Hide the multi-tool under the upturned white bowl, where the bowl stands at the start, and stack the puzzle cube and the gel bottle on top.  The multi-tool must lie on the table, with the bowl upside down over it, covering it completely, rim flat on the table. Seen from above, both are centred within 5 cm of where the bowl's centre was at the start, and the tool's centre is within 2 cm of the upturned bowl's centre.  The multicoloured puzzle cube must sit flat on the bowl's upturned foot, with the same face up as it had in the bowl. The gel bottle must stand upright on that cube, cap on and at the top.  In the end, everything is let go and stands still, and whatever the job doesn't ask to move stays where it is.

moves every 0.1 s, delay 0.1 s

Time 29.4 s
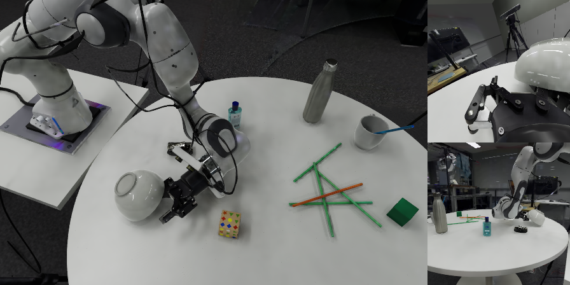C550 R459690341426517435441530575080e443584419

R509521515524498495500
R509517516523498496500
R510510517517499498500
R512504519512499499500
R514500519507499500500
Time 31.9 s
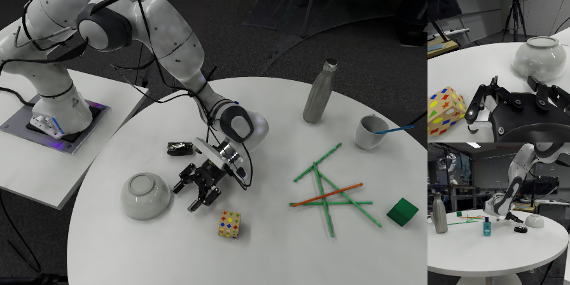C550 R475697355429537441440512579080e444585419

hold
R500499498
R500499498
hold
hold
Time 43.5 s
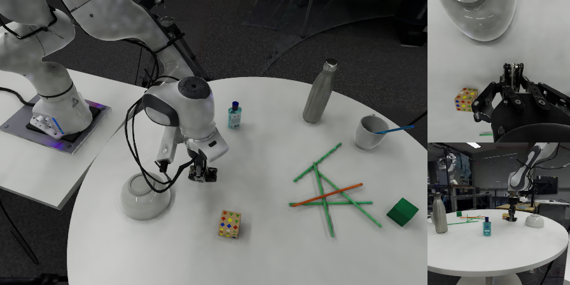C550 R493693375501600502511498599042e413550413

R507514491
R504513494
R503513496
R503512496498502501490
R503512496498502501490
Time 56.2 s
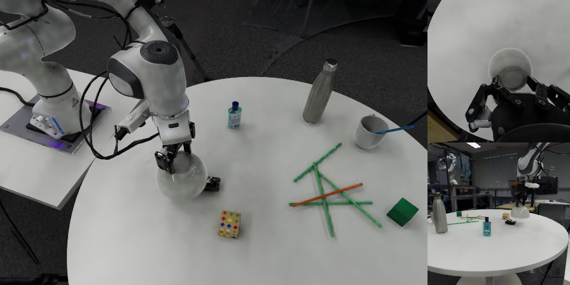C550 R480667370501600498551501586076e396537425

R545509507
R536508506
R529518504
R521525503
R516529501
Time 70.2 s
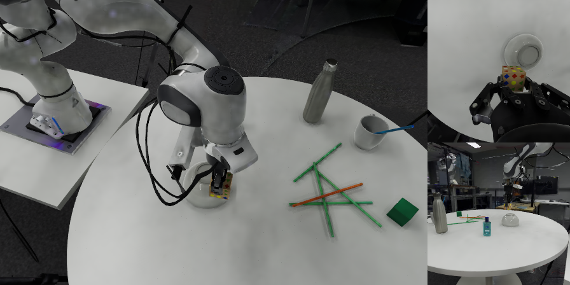C550 R504668356498600502520498598053e411550409

R477486540498503498490
R482487534497503498490
R484496529497503498490
R487505523497502498490
R489512519498502498490
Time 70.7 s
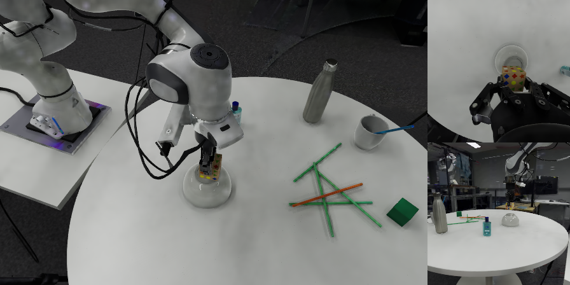C550 R497665368498600502520499598053e406544415

R492514515498503498490
R495512512498503498490
R498506508498503497490
R500504505498502497490
R501504502498502497490
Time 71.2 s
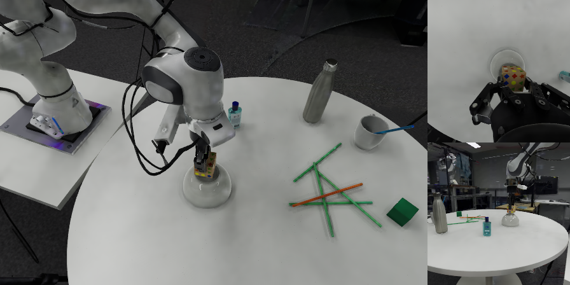C550 R494671372498600502520499598053e405543417

R502505501498502498490
R503506501498502498490
R504508500498502498490
R505507499498502498490
R505506499498502498490
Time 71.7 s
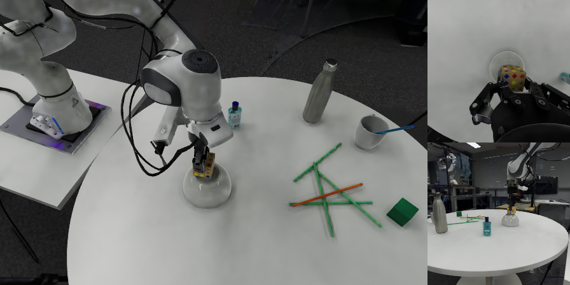C550 R493673373498600502520498598053e405543417

R506504498498502498490
R506503498498502498490
R506503498498502498490
R506503498498502498490
R505503498498502499490
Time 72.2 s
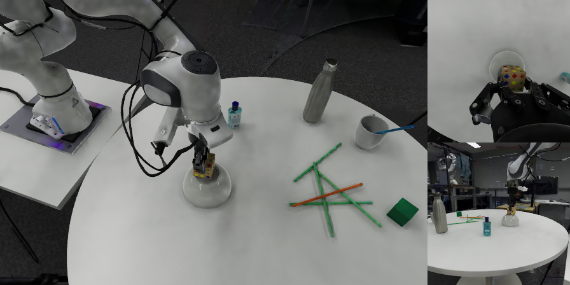C550 R494673373499600501521499598053e405543417

R503502498498501499524
R501501497499501500524
R499500497499500500524
R498500497499500500518
R499500498499500500509
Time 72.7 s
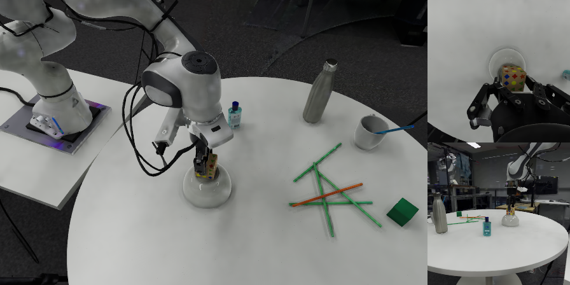C550 R495674373500600500522500598076e406544417

hold
hold
hold
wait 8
R502479508500499500500
R505460516500497500500
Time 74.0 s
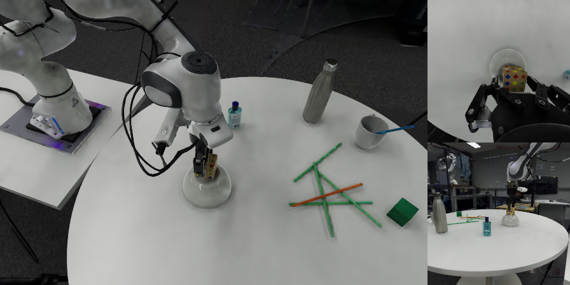C550 R495674373501600500522500598076e405543418

R510461530501496501500
R512468543501494502500
R514481551502494502500
R508492540503496502500
R506498538503496502486
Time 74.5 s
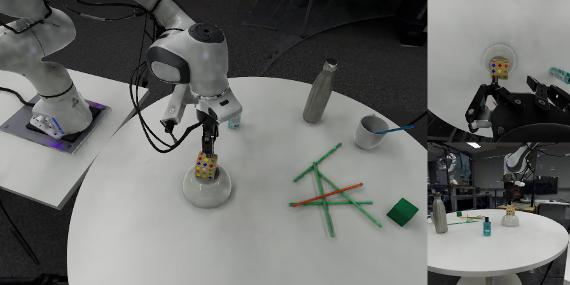C550 R501664385502600498515502599076e403540423

R506500538503496503486
R509500543503495502487
R507499535502496502500
R508499537502496502500
R510499538502496502500
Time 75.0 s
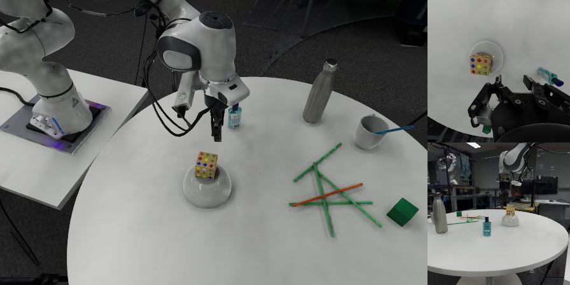C550 R505664398502600499509501600061e404540426

R512500543502495502500
R509500533501496503500
R511501534501495503500
R512502536501495503500
R516502541501494503500
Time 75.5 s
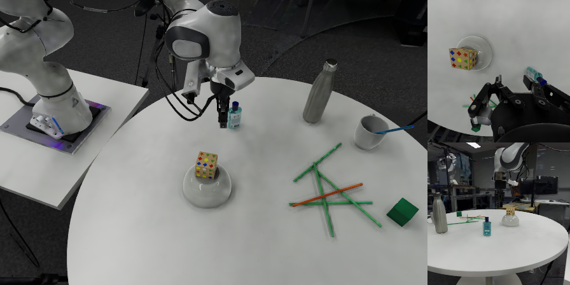C550 R509664411502600499503501600061e405540429

R514502532502496503500
R515502533502496503500
R516502533502496503500
R517502535501495503500
R515502532501496503500
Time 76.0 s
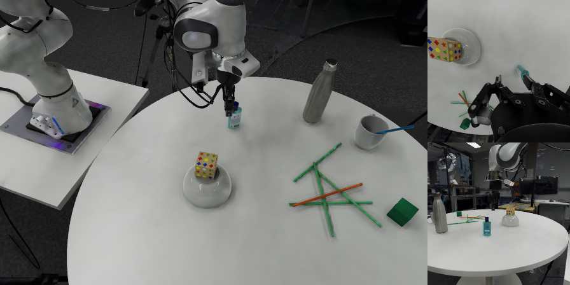C550 R514665424503600499497501600061e408541430

R513505528501496503500
R511507522501497503500
R510508517501497503500
R509508515501497503500
R509506513502498503500
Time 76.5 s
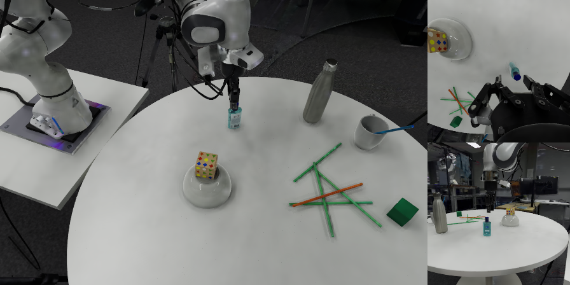C550 R517667433502600499493502600061e411543431

R509505512502498503500
R509505511501498503500
R508505510501498503500
R508505511501498503500
R506504509501499503500
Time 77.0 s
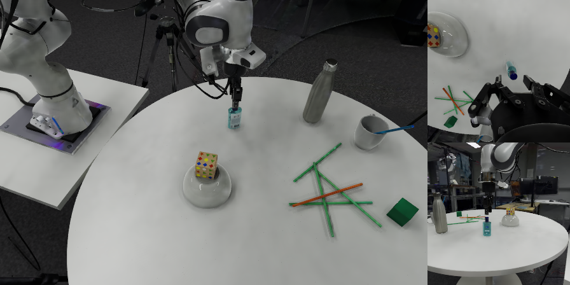C550 R518669436502600499490501600061e413544431

R506502506
R505501504
R504500503
R503500503
R503500503
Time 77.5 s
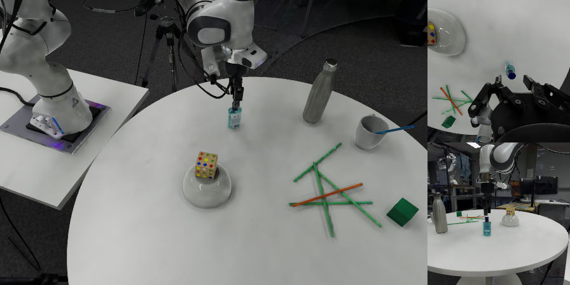C550 R519670437502600499490501599061e415545431

R502500502
R502500501
hold
hold
hold
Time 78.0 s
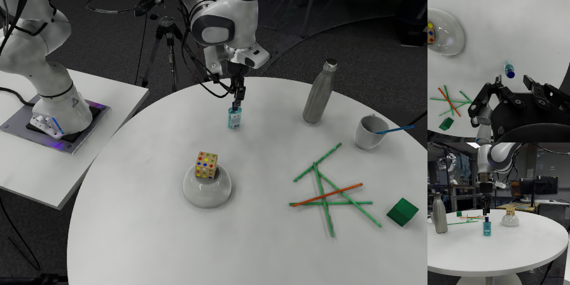C550 R520670438499600500490500599061e416546431

hold
hold
hold
hold
R499513500500496499500
R499527500500492499500
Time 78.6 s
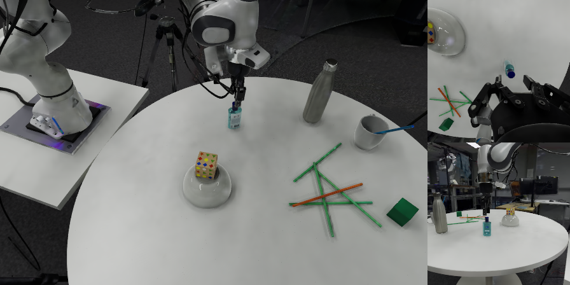C550 R520670438499600500490500599061e417547430

R499539501501489499500
R501546501501488499500
R502541501502491498500
R503532500501494497500
R504519499501496497500
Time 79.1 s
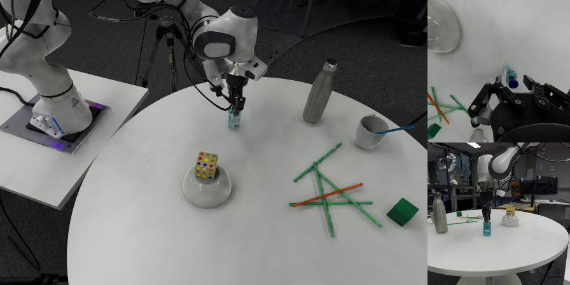C550 R518683438497600500481500598061e421551428

R505509498500497497500
R505503498500497497500
R505500498500497496500
R505500498500498497500
R505501498500498497500
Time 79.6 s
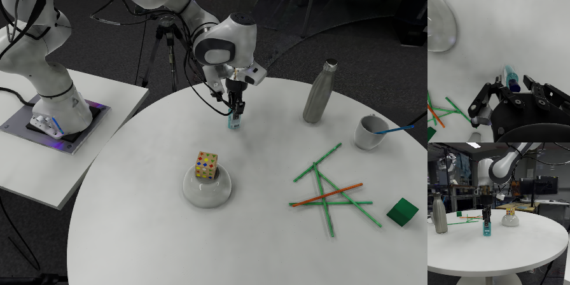C550 R519685438498600500479500598061e423552427

R503501498500498498460
R501501499500498498460
R499502501500499499460
R498501502500500500460
R497501502500500500460
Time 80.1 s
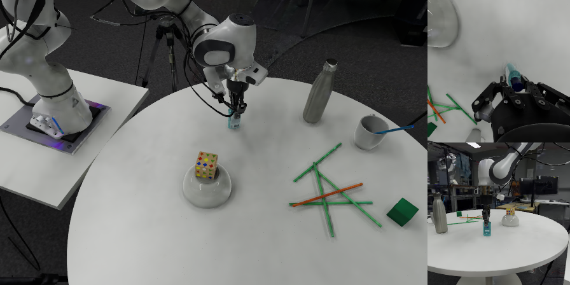C550 R520685438500600500477500597031e423552427

R498500501500500500469
R498500501501501500469
R498500501501501500469
R498500501
R498500501
R498500501
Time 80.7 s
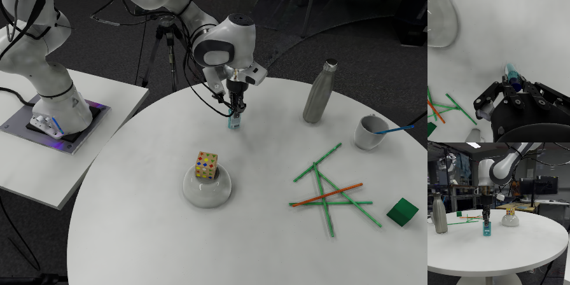C550 R520685438500600500478500597030e423552427

R498500501
R498485501
R498470500
R499455500
R498444499
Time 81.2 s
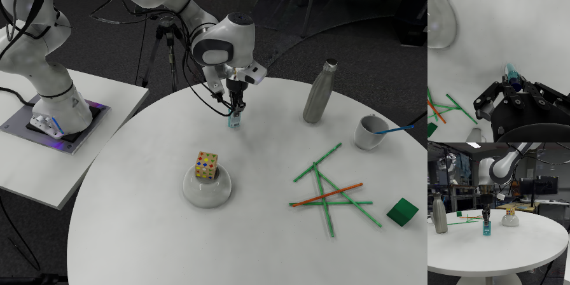C550 R520682438501600501479499598030e421551428

R497453498
R496468497
R495483498
R495493498499499503490
R496496498500499503490
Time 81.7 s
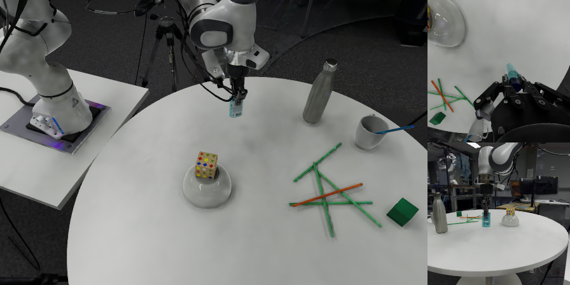C550 R520672438502600500479500598030e416546430

R497495498
R500494498
R502494498
R503495499
R503496500
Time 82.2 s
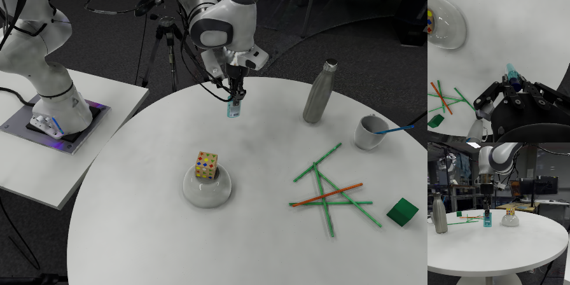C550 R519671438500600501478499598030e416546430

R502499500
hold
hold
hold
R494488483499502500490
R488475467499505500490
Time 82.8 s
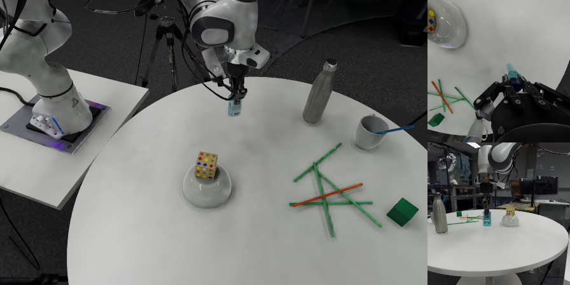C550 R519670438500600501478499598030e414545429

R484470456499507500490
R481470453500507499490
R478474455500507499490
R480484469500505500490
R479487471500505500490
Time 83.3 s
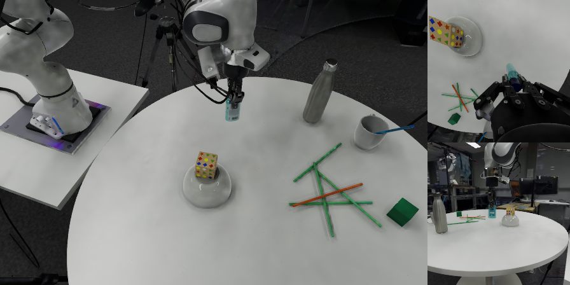C550 R515660420500600500486500599030e408542428

R480487470500505500490
R479484464500506500490
R482487470500505499490
R482485468500505499490
R481485468500506499490
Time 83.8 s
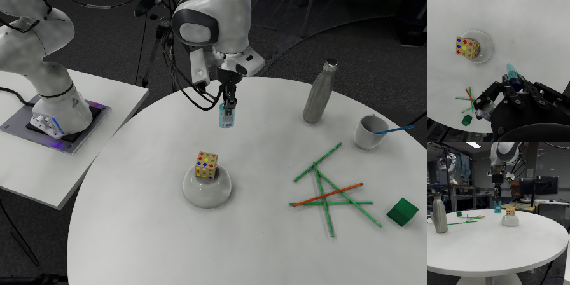C550 R511655408500600500492500600030e403540428

R479483464500506500490
R482486471500505500490
R482486470500505499490
R483485468501506499490
R481484464501507499490
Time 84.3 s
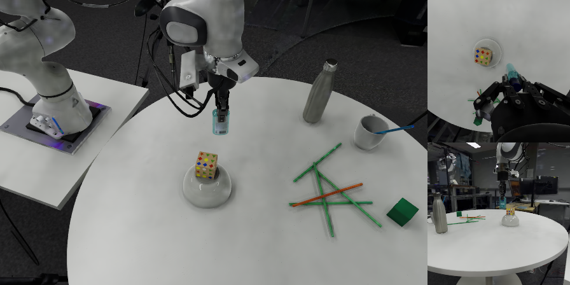C550 R505649396499600500498500600030e399538428

R484487471501505499490
R485485469500505499490
R486484468500506499490
R486483465500506499490
R489485470501505499490
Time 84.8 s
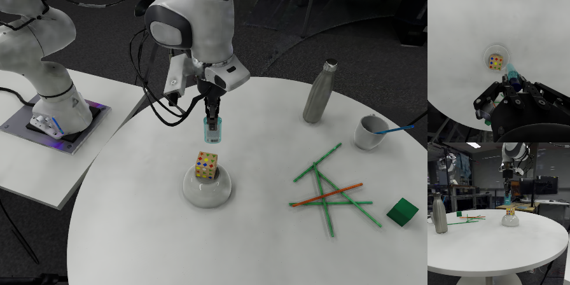C550 R499644383499600499505501600030e396537428

R491497475501505499490
R494507481501505499490
R495514485501504499490
R497517487501504499490
R498518488501504499490
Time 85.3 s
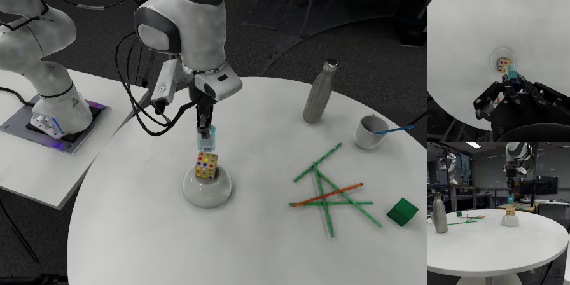C550 R496644375499600500510500600030e395537427

R501515491500503498490
R503514493500502498490
R505513495499502497490
R505514496499502497490
R505515496499502497490
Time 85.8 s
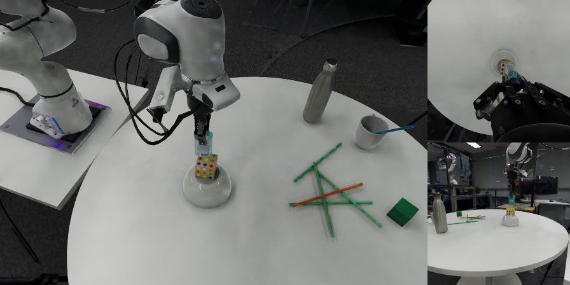C550 R494647374497600501511499599030e397537425

R505517496499502497490
R505514495499502497490
R505511495499502497490
R505508495498502497490
R505507495498501497490
